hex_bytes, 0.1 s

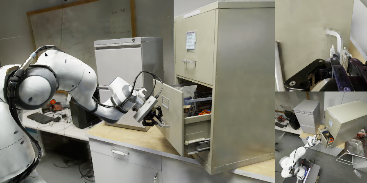R 98 406 868, 66 74 16, -71 68 -18, 12. Camera 627, -2 25 97, 100 6 0

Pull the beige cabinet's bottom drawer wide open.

7FE8E072E800800800FFF
